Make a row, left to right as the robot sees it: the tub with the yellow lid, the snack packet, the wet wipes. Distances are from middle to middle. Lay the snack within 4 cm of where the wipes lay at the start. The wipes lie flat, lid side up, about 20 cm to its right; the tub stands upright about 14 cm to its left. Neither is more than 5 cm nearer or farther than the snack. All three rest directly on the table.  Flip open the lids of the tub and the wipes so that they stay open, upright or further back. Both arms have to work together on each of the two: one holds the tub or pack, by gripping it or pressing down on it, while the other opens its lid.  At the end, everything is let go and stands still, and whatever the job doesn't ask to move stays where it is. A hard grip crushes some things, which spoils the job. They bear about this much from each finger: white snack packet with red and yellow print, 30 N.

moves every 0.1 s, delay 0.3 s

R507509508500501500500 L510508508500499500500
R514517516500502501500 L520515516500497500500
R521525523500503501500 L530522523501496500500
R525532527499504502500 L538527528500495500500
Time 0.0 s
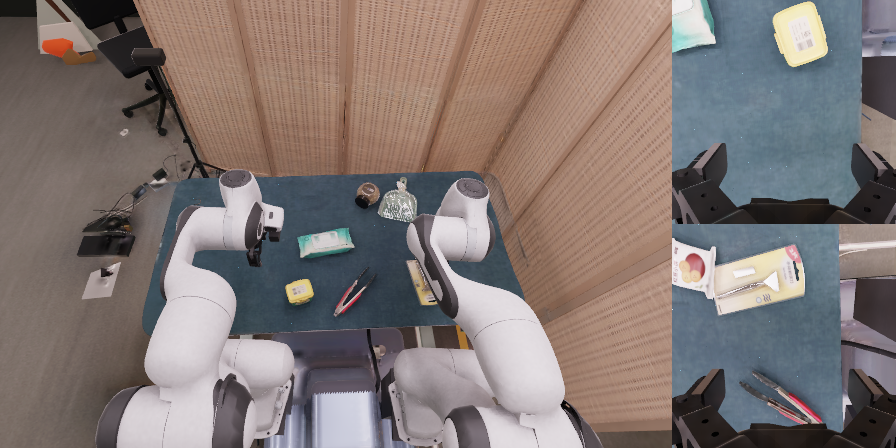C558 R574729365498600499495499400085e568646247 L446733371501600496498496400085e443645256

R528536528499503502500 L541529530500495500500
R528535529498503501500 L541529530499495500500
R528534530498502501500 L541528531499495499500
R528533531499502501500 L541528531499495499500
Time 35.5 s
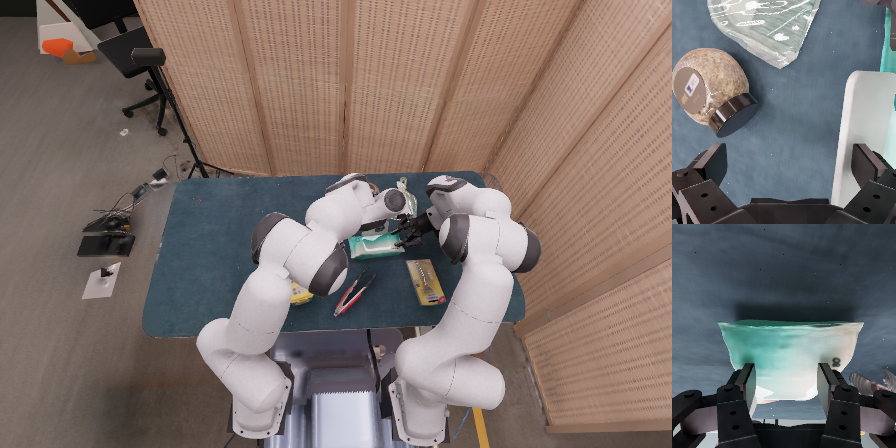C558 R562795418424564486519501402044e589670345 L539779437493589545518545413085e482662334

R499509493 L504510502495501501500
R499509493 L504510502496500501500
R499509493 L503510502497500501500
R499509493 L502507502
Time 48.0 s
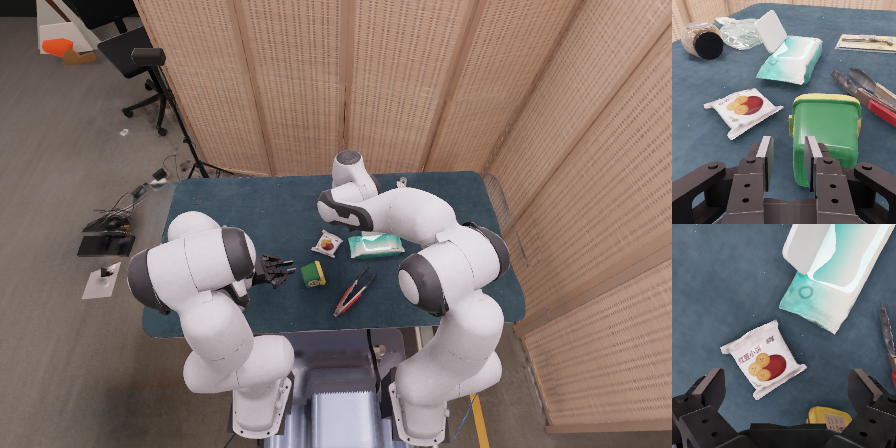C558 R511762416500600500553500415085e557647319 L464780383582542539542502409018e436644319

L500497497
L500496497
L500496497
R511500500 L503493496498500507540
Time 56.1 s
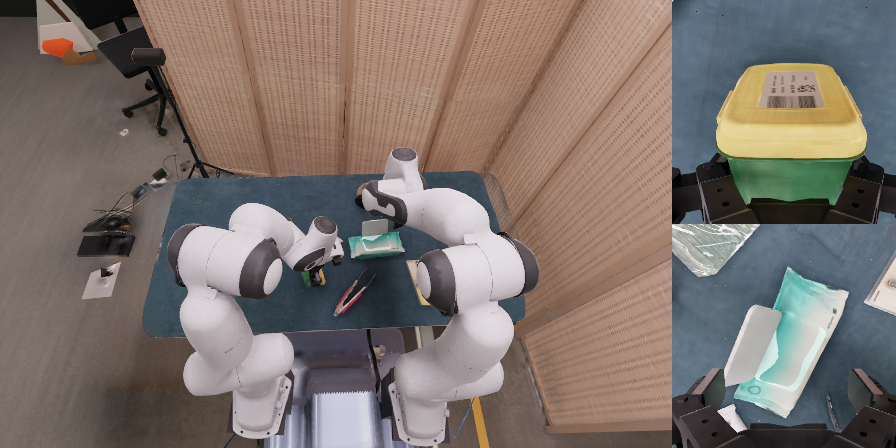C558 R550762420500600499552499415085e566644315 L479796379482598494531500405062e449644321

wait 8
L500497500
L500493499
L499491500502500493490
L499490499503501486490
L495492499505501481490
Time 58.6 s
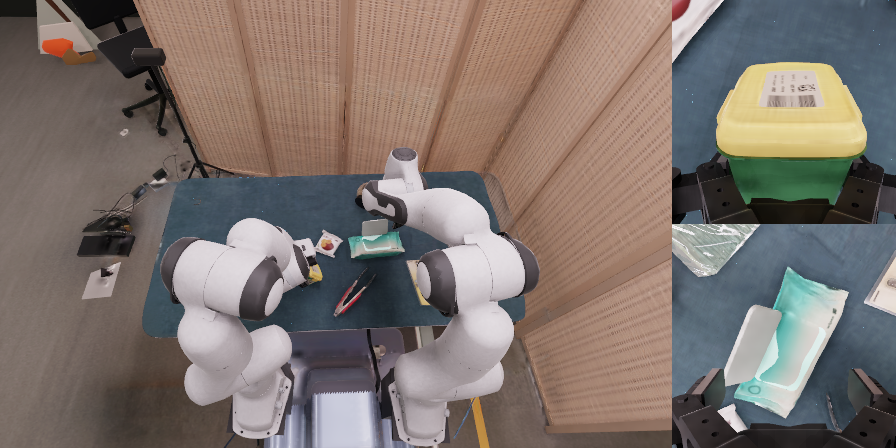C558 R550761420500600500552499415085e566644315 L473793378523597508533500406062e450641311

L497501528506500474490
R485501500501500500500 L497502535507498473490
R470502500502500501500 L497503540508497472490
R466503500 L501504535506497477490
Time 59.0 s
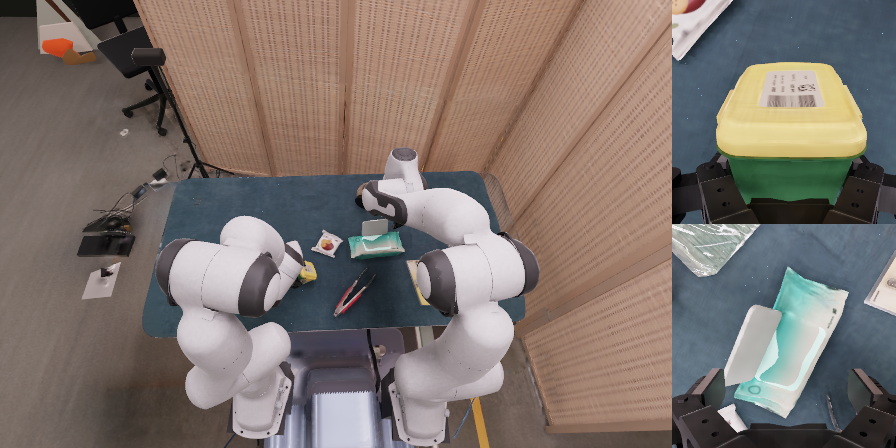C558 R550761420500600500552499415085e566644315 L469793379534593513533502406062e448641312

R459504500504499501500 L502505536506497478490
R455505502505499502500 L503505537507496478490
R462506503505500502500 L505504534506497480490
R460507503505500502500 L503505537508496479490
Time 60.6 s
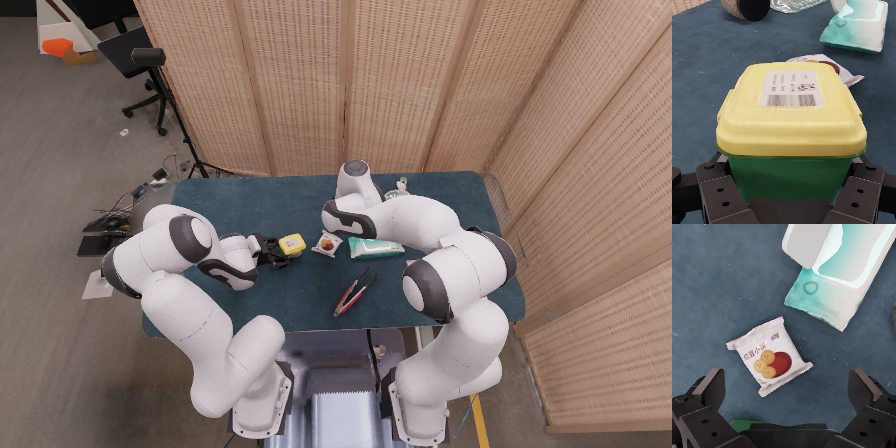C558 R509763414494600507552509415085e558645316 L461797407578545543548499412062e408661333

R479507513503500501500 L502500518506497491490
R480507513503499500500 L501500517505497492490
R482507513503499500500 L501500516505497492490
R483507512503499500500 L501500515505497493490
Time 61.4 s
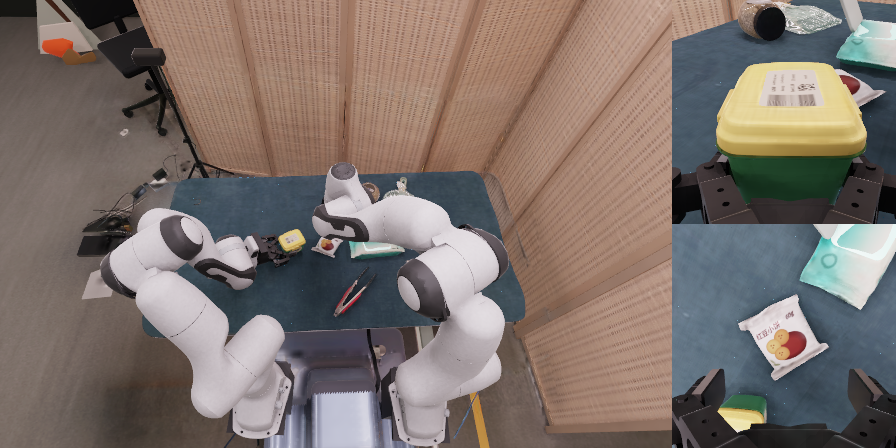C558 R502764414494599509552511415085e556646317 L461798412580537547551499414062e402667336

R491506512503499500500 L500500510504498495490
R492506512 L500499510504498495490
R493506512 L500499509504498495490
R492505512 L500500508503498496490
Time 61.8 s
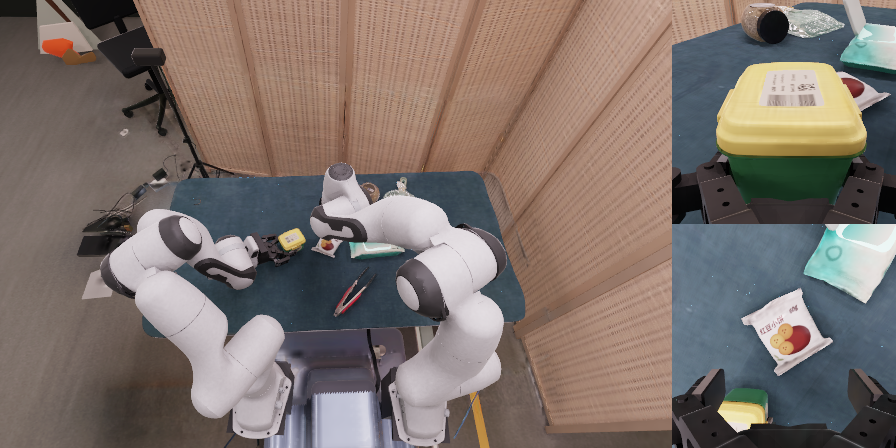C558 R500764414493599509551511415085e555647318 L461798413580536548551499414062e401668337

R494505510 L500501505502499498490
R496504507 L500501503
R499503504
R501500502
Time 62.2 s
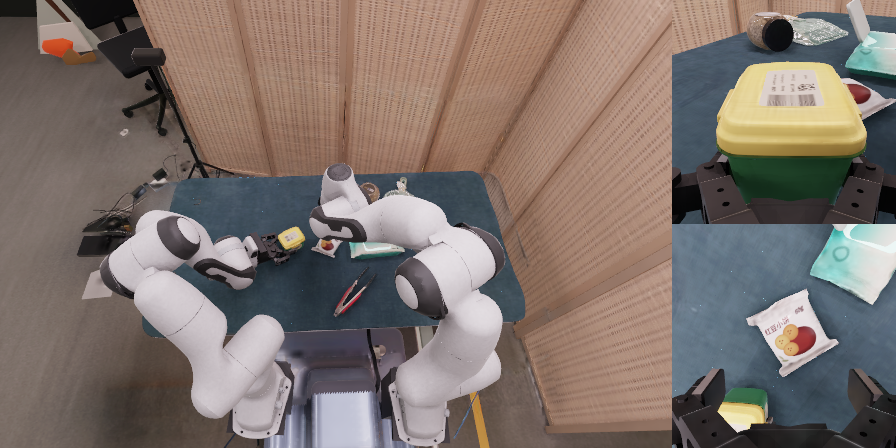C558 R498765416493599511552513416085e555647319 L461798415581532550552500415062e400670337

R502499501
R502498500 L501498499
R502498499 L501498499
R501499498 L501498499
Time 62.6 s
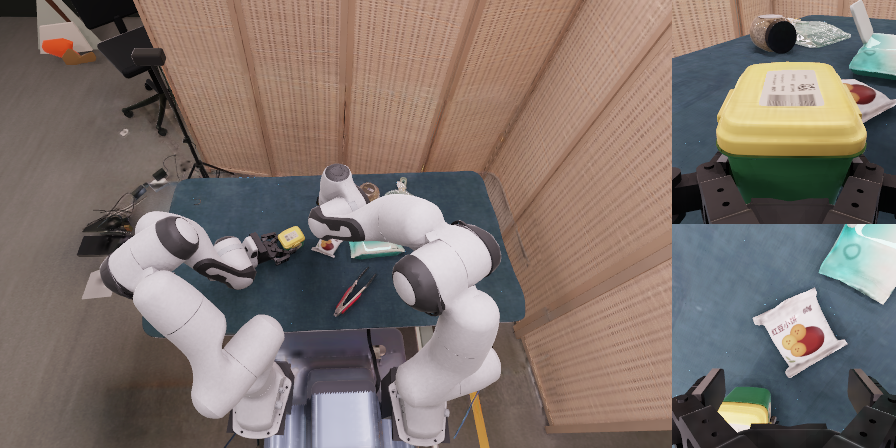C558 R497766417493599511552513416085e554648321 L461798416581530550553500415062e399672337

R501499498 L501498499
R501499498 L501498499
R501499498 L501498499
R501499498 L501498499
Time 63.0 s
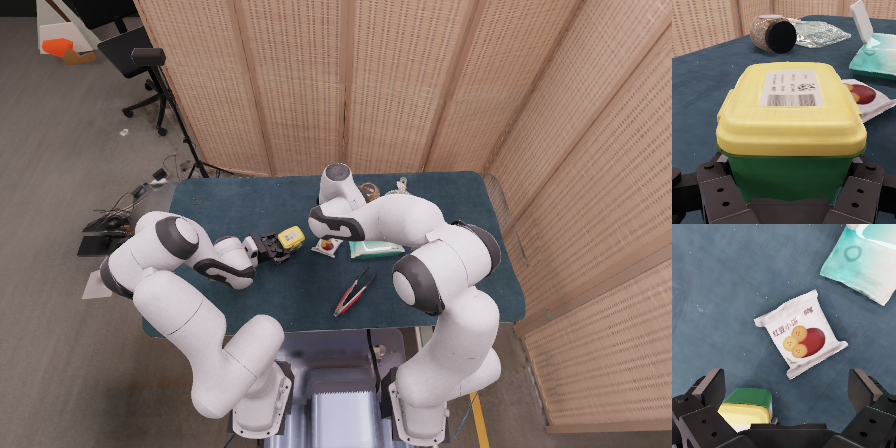C558 R497766417493599512552513416085e554648321 L461798416581530550553501415062e399672337

R501499498 L501499499
R501499498 L501499498
R501499498 L502499498
R501499498 L502500498
R501499498 L502500498
R501499498
R501499498
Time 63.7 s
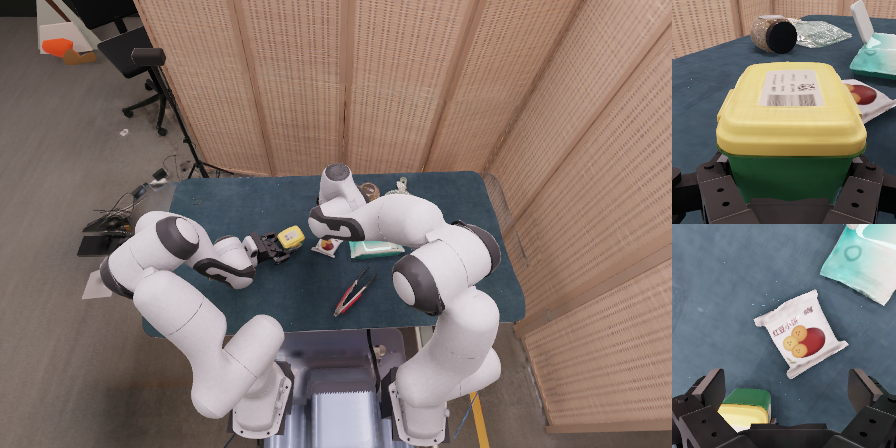C558 R497766417493599512552513416085e554648321 L461798416581531550553501415062e399671337

R501499498
R501500498
R501500498
R501501498
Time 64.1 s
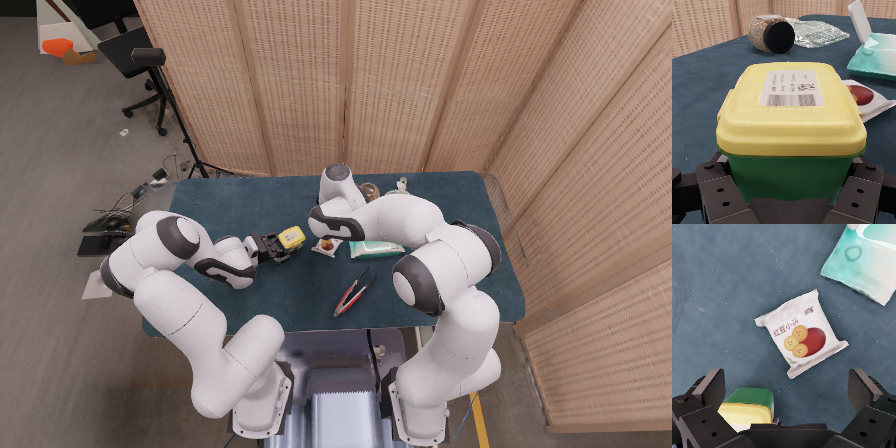C558 R497765417493599512552514416085e554648320 L461798415581531550552501415062e399671337

hold
hold
hold
hold
hold
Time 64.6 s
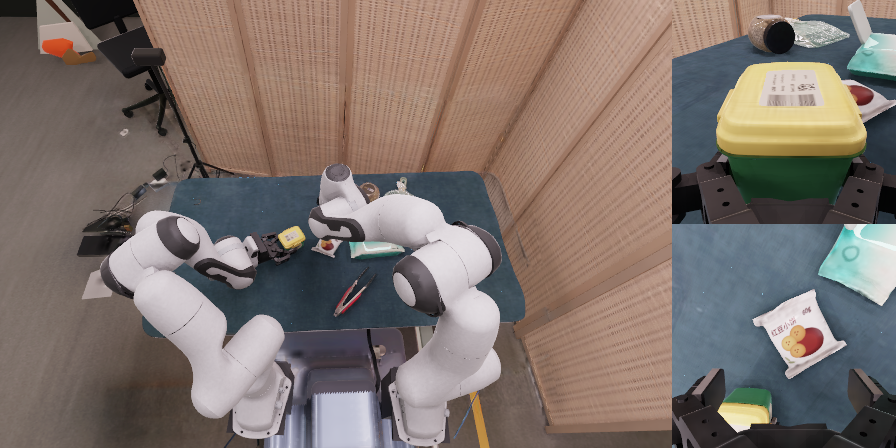C558 R498766417493599512552513416085e554648320 L461798415581531550552501415062e399671337

R485501500503501502500 L500503500
R470503499506501504500 L501506500
R463504499507500505500 L501507500
R456509498508500505500 L501509500
R454514500509500505500 L501511500
R459516503509500505500 L501512500
R461526505509500506500 L501513500
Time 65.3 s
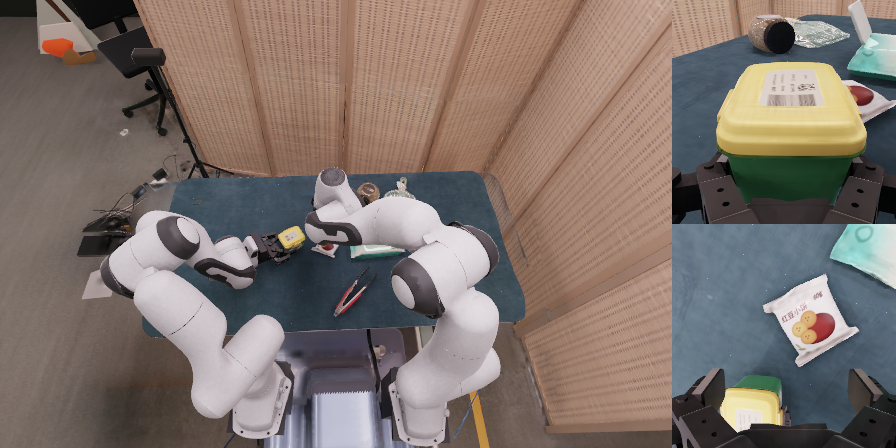C558 R489765415490598517551519416085e552648320 L461798415581531550552501415062e399671337

R466532508508500506500 L500513501
R471534509508500506500 L500513501
R479528509506500504500 L500513502
R485526509505500504500 L500512502
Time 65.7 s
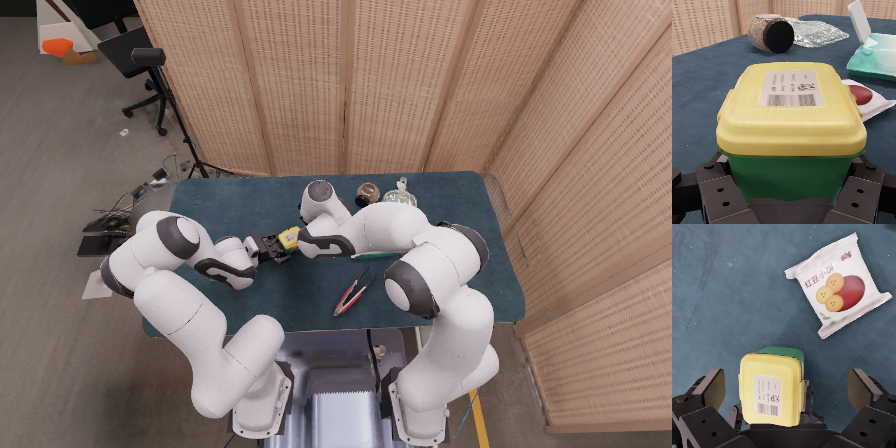C558 R479768414486596524551528418085e549650321 L462798415581531550552500415062e399671338

R489523509505500504500 L499512503
R491522510505500504500 L499512503
R492522509504500503500 L499512503
R492520507503500503500 L499512503
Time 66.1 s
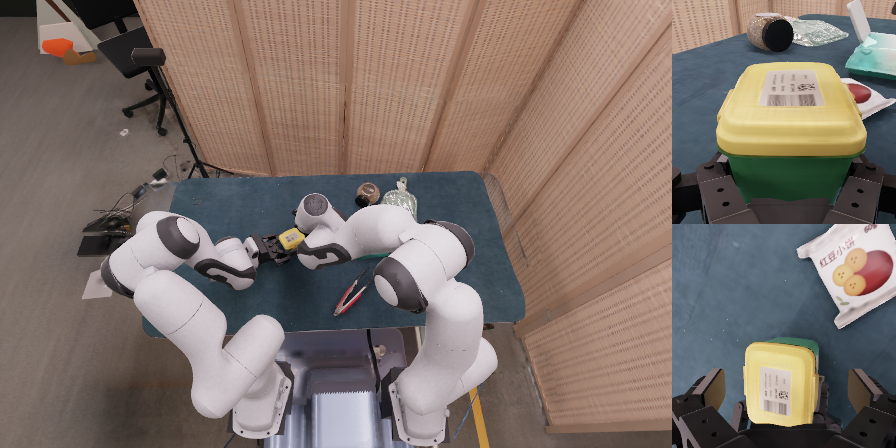C558 R473776414483594530550534420085e545653324 L462799415581531550553499415062e399672338

R492518507503500503500 L500511503
R493516507503500503500 L500509503
R493516507503500502500 L500506503
R493516506503500502500 L499504502
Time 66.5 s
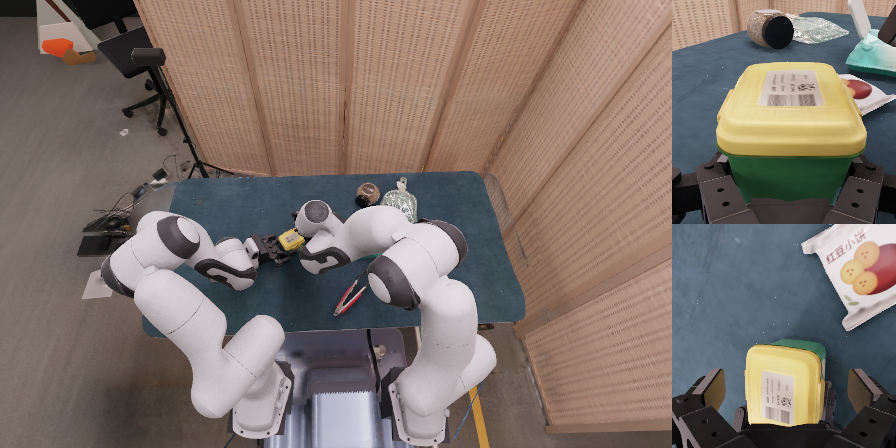C558 R472780415481593533549538421085e542655326 L462800414581531550553499415062e399672338

R494514506502500502500 L499504501
R494511506 L499504500
R495509506 L499504499
R496507507 L499504499
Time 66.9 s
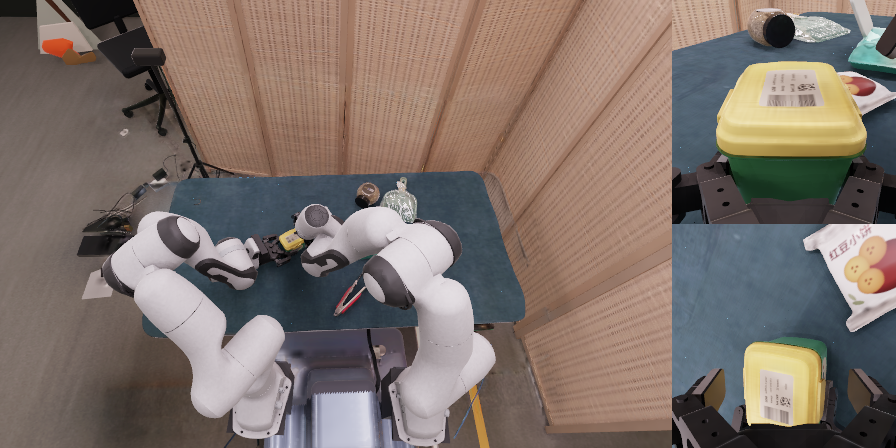C558 R471783415480592535548540422085e540657327 L462801415581531550553500415062e398674339

R496506507 L499504499
R496506506 L499504499
R496506506 L499504499
R496505505 L499504499
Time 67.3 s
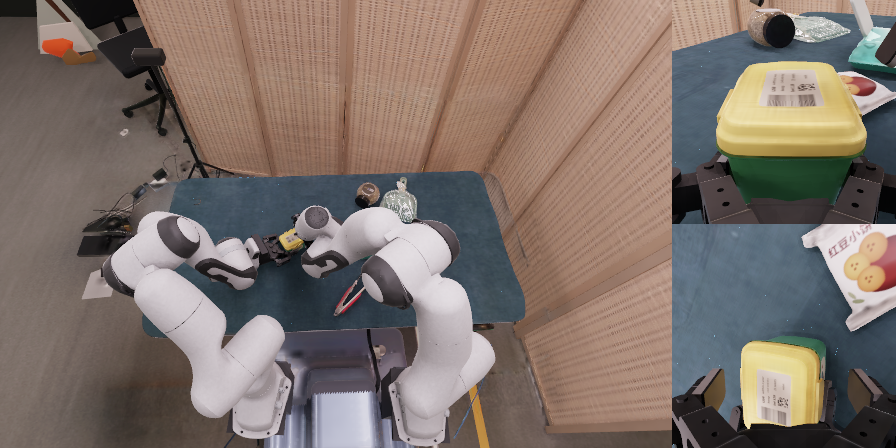C558 R471784415479591535548540422085e539658328 L462801415581531550552500415062e398674339

R497503505 L499504499
R497500504 L499504499
R499499503 L499504499
R500498501 L499504499
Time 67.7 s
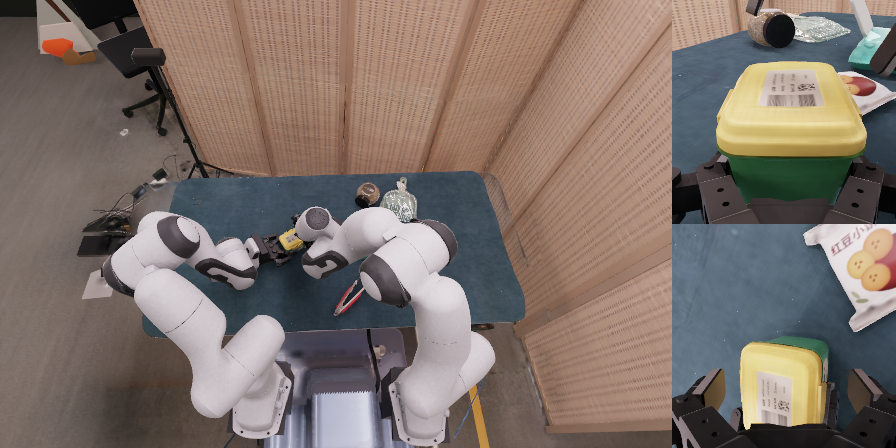C558 R471785416478591535548541423085e539659329 L462801415581531550552500415062e398674339

L499504499
L499504499
L499504499
L499504499
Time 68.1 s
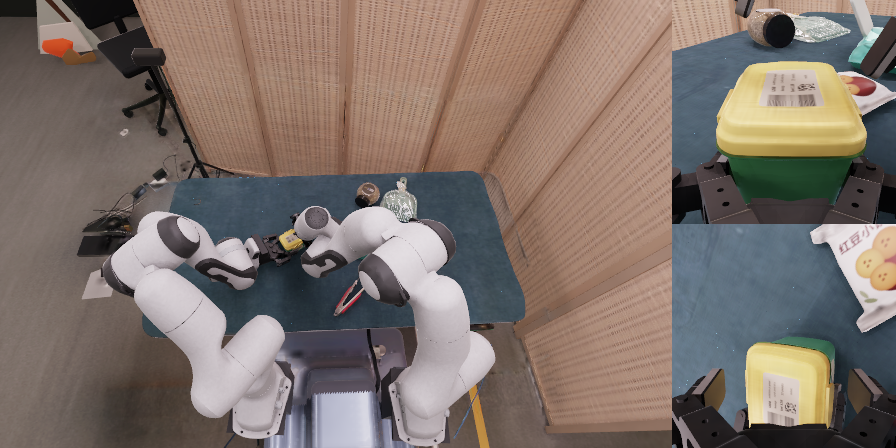C558 R470785417478591536548542423085e538659329 L462801415581531550552500415062e398674339

L499504499
L499504499
L499504499
L499504499
L499504499
R500505502 L499507500
R500509505 L500509500500500500490
R499510506 L500510500
R497510509 L500509499
R494509511 L499509499
R493506513 L500509497
R493505514 L501509496
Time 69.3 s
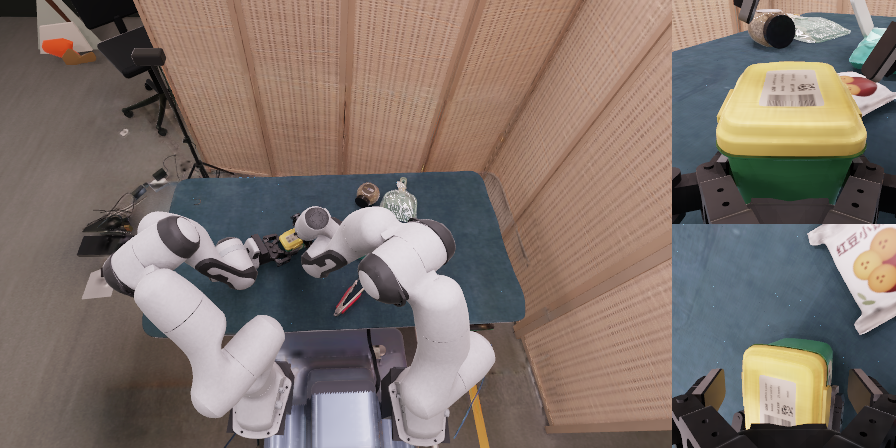C558 R470787417478591535548541422085e538660330 L462801416581530550553500415062e398674339

R493504513 L501509495
R494504512 L502509494
R494504511 L502509493
R494504510 L503509492
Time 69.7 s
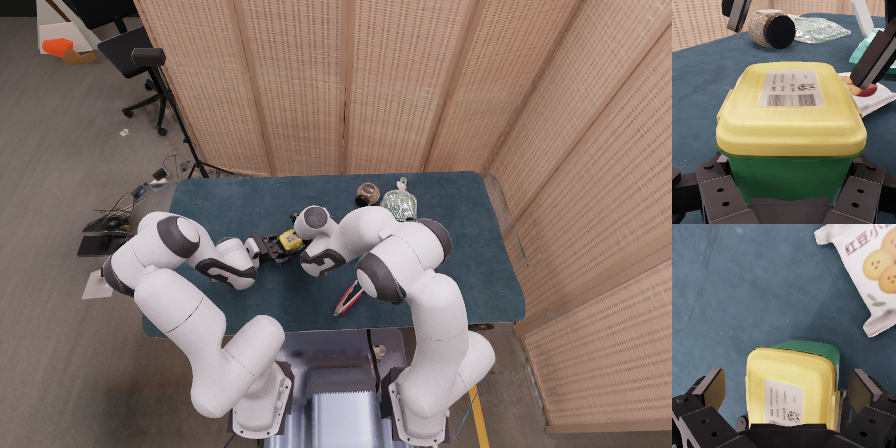C558 R469787419478591536548542423085e537661331 L462801416581530550553500415062e398674339

R495503508 L503509492
R495503507 L503509491
R495503506 L503509491
R495503506 L503509491
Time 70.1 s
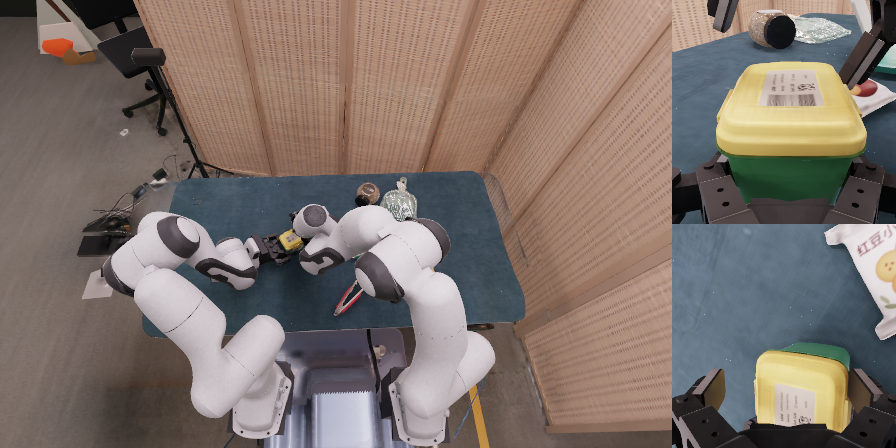C558 R468788421478591536547542423085e537662332 L462801416581530550553500415062e398674339

R495503506 L503509491
R495503506 L503509491
R495503506 L503509491
R495502506 L503509491
R495502505 L503509490
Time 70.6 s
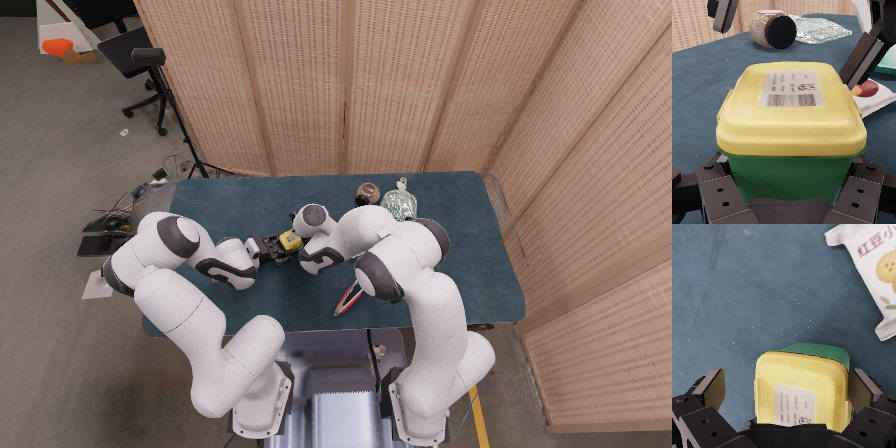C558 R468788421479591536547542422085e537663332 L462801416581530551553500415062e398674339

R496501504 L504509490
R496500503 L504509488
R497498502 L504509488
R497497502 L505509487
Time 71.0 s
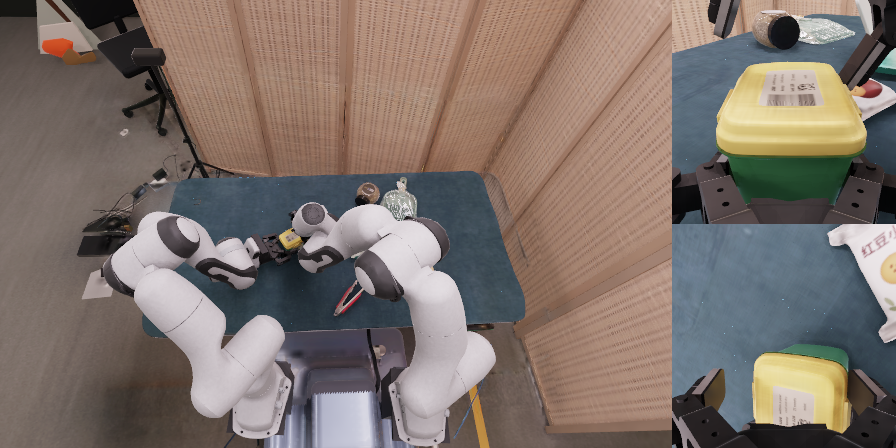C558 R468789422479591535548541422085e537663333 L462801417580530551554500416062e398675340

R497496502 L505509487
R497496502 L505509487
R497496502 L505509487
R497496502 L505509487
R497496502 L505509487
R497496502 L505509487
R497495502 L505509486
R497494502 L506509486
R497490502 L506509486
R497486502 L506509485
R496479502 L506509485
R496472503 L506509485
R495467505 L506509485
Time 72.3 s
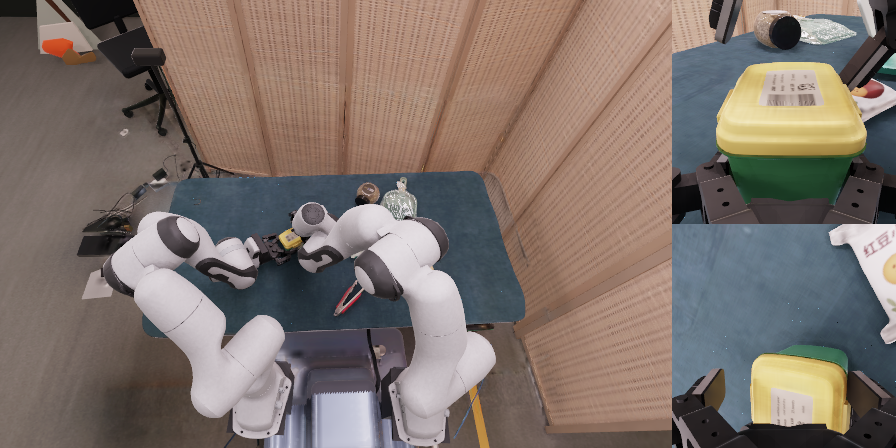C558 R468789422479591535548541422085e537664334 L462801417580530552554500416062e398675340

R495464506 L507509484
R493464508 L507510483
R492465510 L508510482500503501490
R496469502 L508509481500503501490
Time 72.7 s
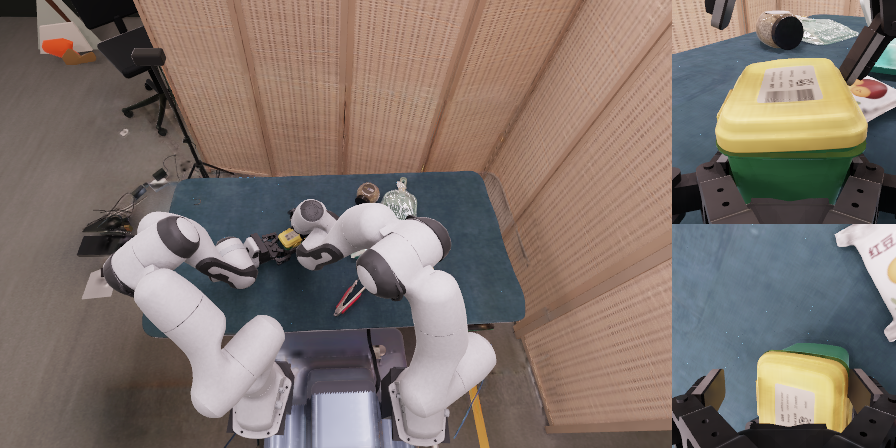C558 R467786423479592534549540422085e538663333 L461801418580530552555500416062e398675340

R500475493 L508509481500503501490
R502490484 L509509481500504501490
R505505476 L508509481500503501490
R504517476 L508509481499503501490
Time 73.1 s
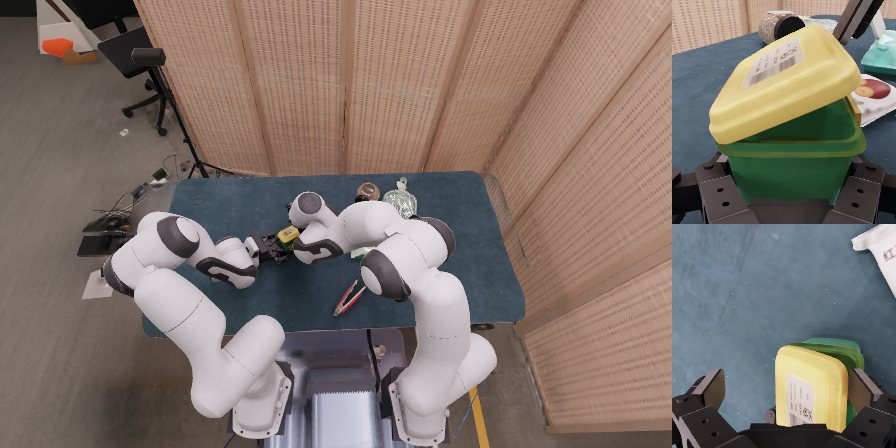C558 R466779425479591535549541423085e539661332 L461801418580529553555500417062e398675340

R502524477 L508509481499503500490
R498521488 L508510481499503500490
R495516497 L508510481499503500490
R493504504 L508510481498503500490
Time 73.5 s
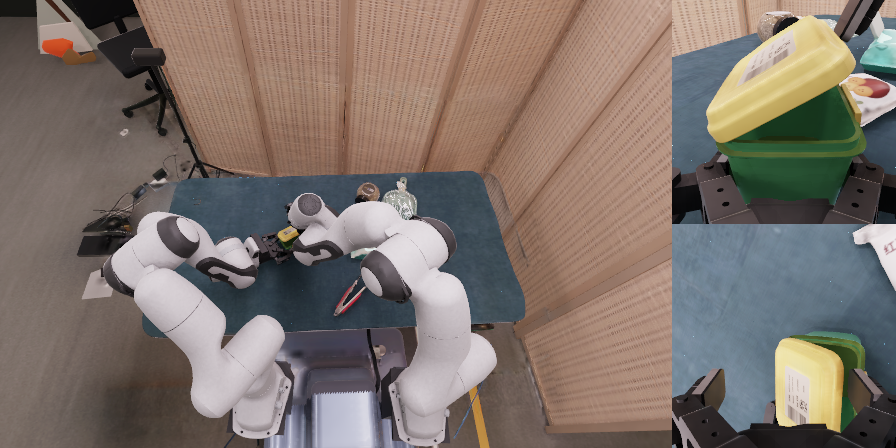C558 R465780423478591535549541423085e539661332 L461801418580529553555501416062e398675340

R491495510 L508510481498503500490
R492485511 L507510481498503500490
R494480508 L507510481498503500490
R495477508 L507510481498503500490
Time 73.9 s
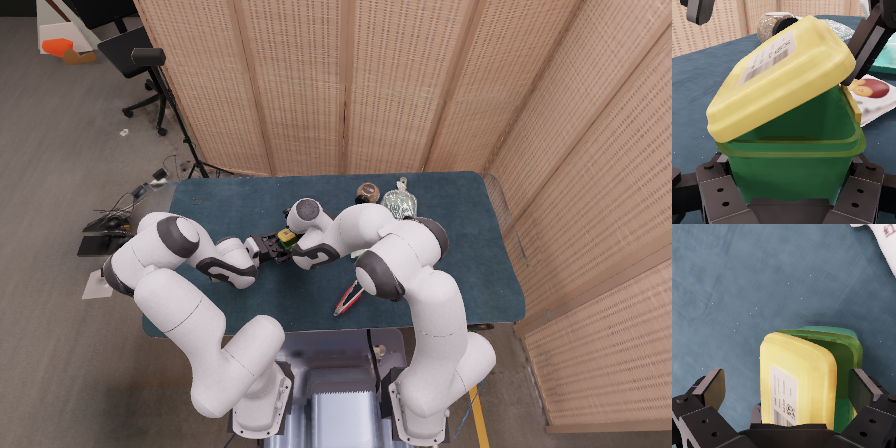C558 R462785423477591534549541423085e537664333 L461801418580529553555502416062e398675340

R494475508 L507510481498503500490
R491477513 L507510482498503500490
R490480516 L506510483498503500490
R492487513 L506510483498503500490
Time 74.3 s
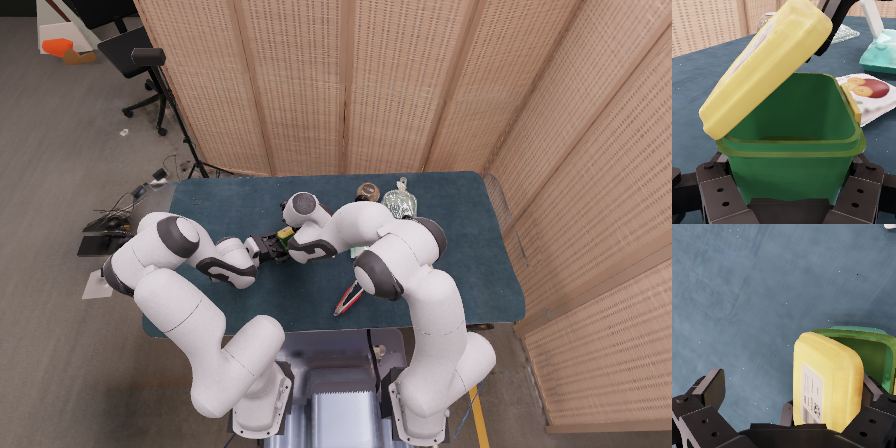C558 R460780428477590536548543424085e536664334 L461801418580529553555502416062e398675340

R492494513 L506510484498503500490
R492500511 L506510484498503500490
R492502510 L505510485498503500490
R493502509 L505510485498503500490
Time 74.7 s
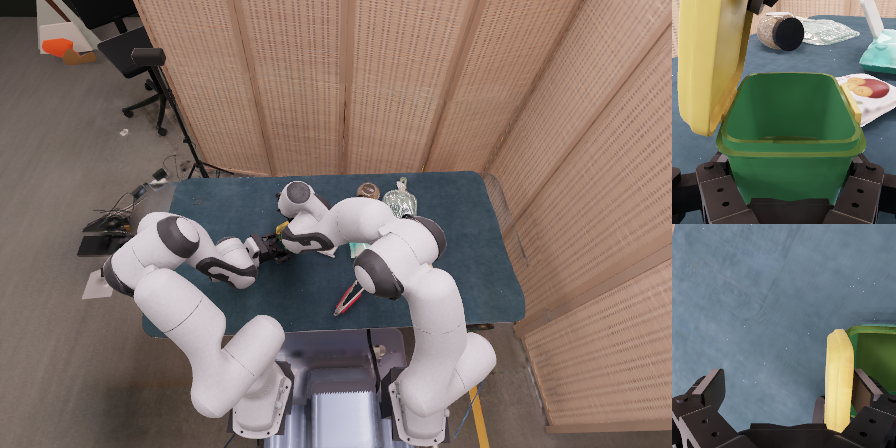C558 R456774434478590537547543423085e536665335 L461801418580529553555502416062e398675340

R494502506 L505510485498503500490
R495502504 L505510486498503500490
R496502502 L505510486498503500490
R496503502 L504510487498503500490
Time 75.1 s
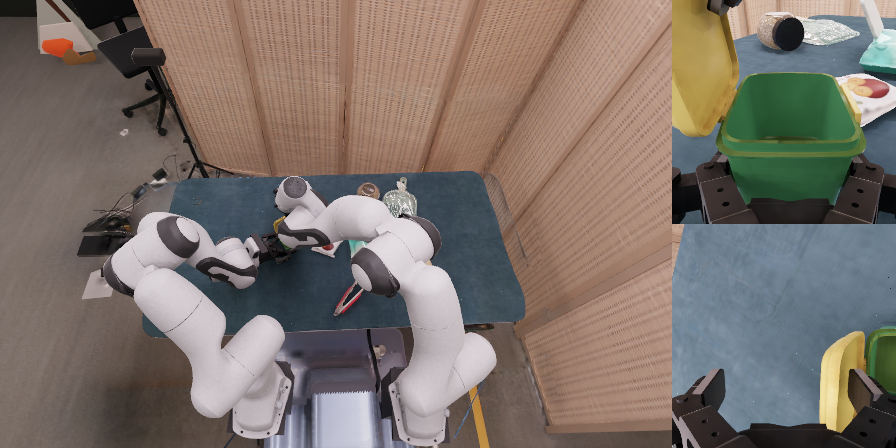C558 R454775438478590537547543423085e535669337 L461801418580529553555502416062e398675340

R496503502 L504510487498503500490
R497502500 L504510487498503500490
R498501498 L504510487498503500490
R499500496 L504510487498503500490
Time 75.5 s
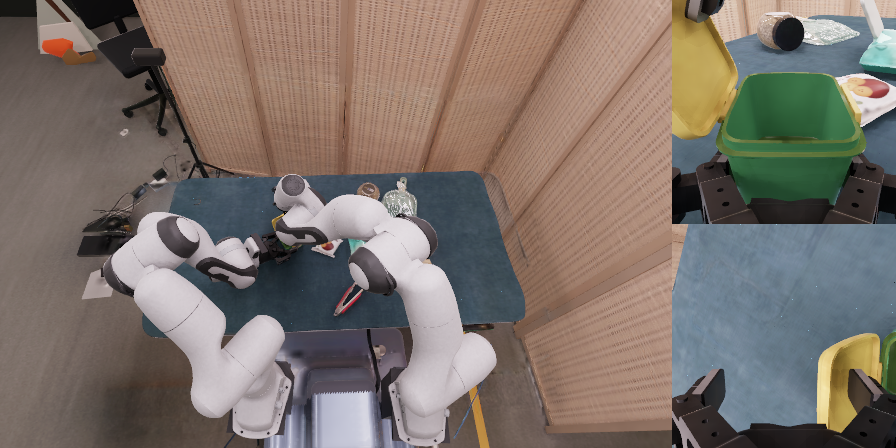C558 R452776441478590537547543423085e534671339 L461801418580529553555502416062e398675340

R500499494 L504510487498503500490
R501498493 L504510487498503500490
R501498493 L504510487498503500490
R501498493 L504510487498503500490
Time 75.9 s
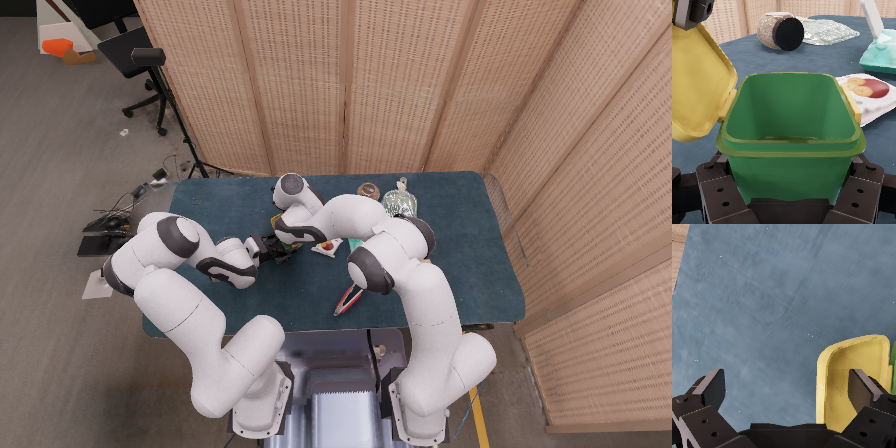C558 R451776442478590537547543423085e533673340 L461801418580529553555502416062e398675340

R501497494 L504510487498503500490
R502497495 L504510487498503500490
R502497496 L504510487498503500490
R502497497 L504510487498503500490
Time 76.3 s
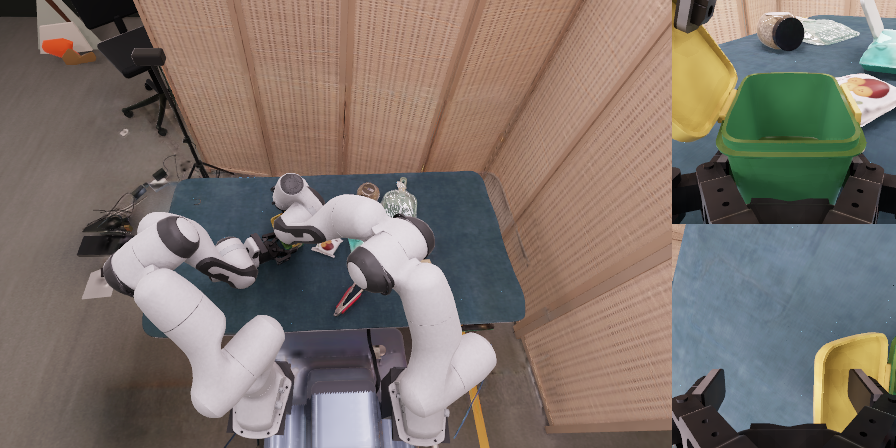C558 R451777441478591536548542423085e533673340 L461801418580529553555502416062e398675340

R502498497 L504510487498503500490
R502499497 L504510487498503500490
R502500497 L504510487498503500490
R502501497 L504510487498503500490
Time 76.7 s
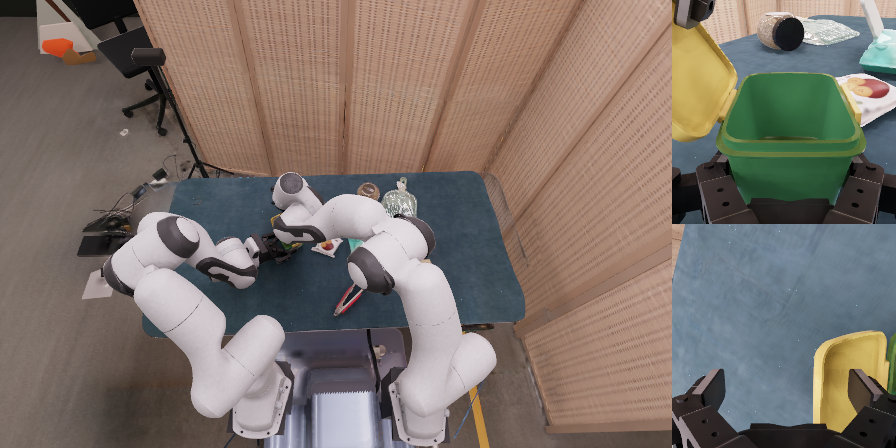C558 R451776441478591535548542423085e533673340 L461801418580529553555502416062e398675340

R502501498 L504510487498503500490
R502500499 L504510487498503500490
L504510487498503500490
L504510487498503500490
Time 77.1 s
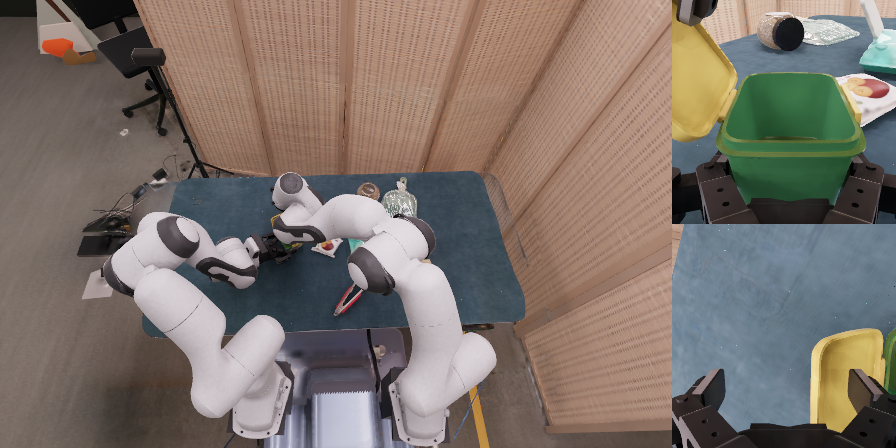C558 R451776440478591535548541423085e533672339 L461801418580529553555502416062e398675340

L504510487498503500490
L504510487498503500490
L504510487498503500490
L504510487498503500490
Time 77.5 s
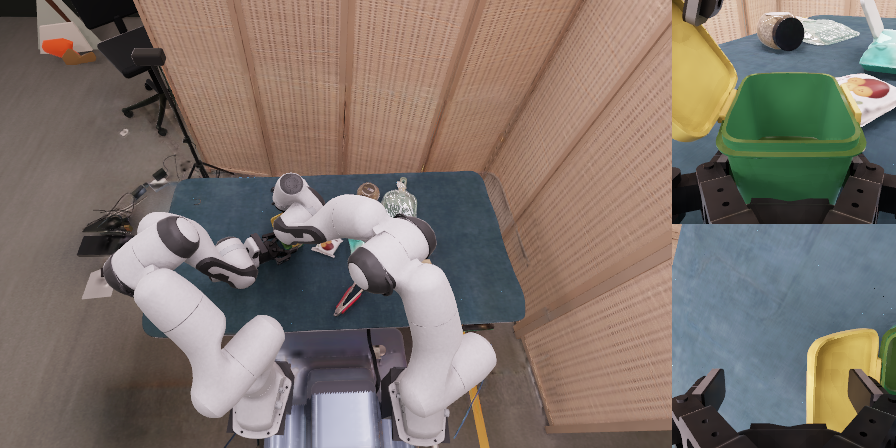C558 R452776440478591535548541423085e534671339 L461801418580529553555502416062e398675340

L504510487498503500490
L504510487498503500490
L504510487498503500490
R503493495 L502506493499501500490
R506486489 L500501500500500500490
R514475482498500499500 L500501500500500500523
R521467477496500498500 L500502500500500500523
R522470478495500497500 L500502499500500500523
R530472477493499496500 L500501499500500499516
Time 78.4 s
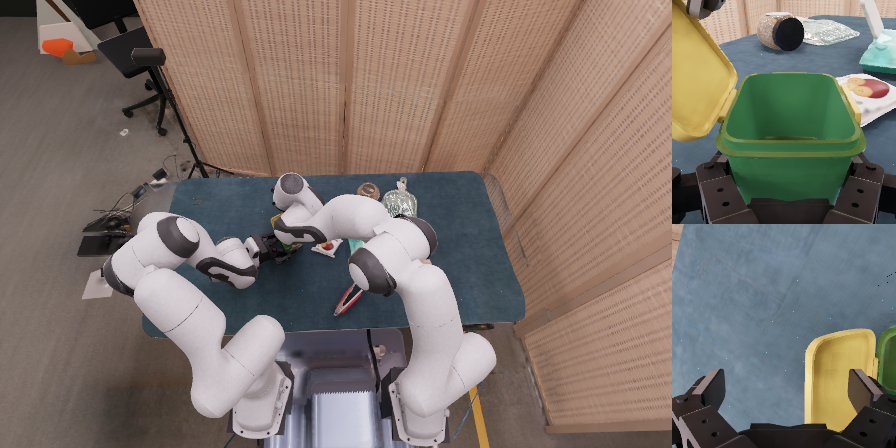C558 R452774439478591535548541423085e534670338 L461801418580529553555502416062e398675340

R535475476491499495500 L500499499500500499507
R532481479491499496500 L500497499
R536483480491498496500 L500496499
R539485480491498496500 L500496499
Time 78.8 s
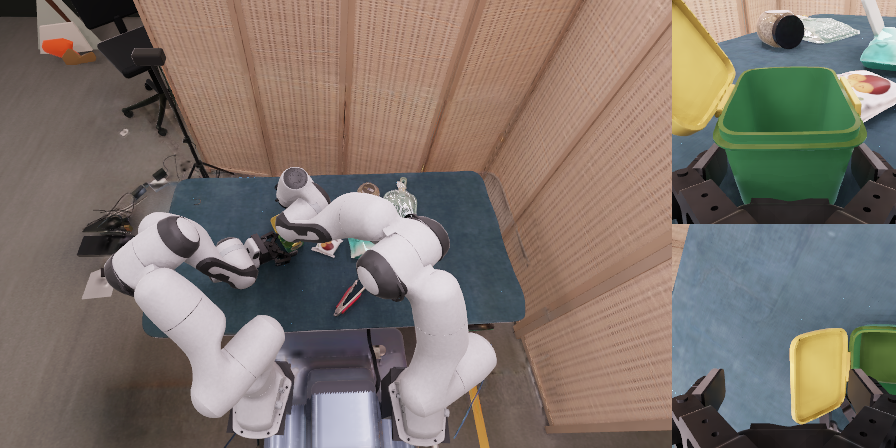C558 R458766435481593533548538421085e538662333 L461802418580529553555502416085e397676340

R534489482492498496500 L500496499
R537488483492498496500 L492493495
R539487482491498495500 L484490490
R533488484492498496500 L482489488
